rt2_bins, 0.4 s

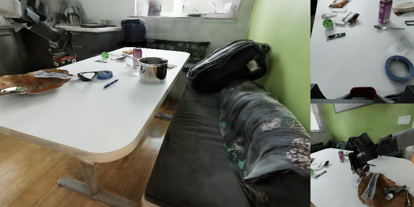R 522 355 129, 82 16 -55, 12 -99 -11, 47. Camera 190 -508 299, 68 55 -48, 65 -76 4

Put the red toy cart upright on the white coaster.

0 160 133 120 133 123 128 245
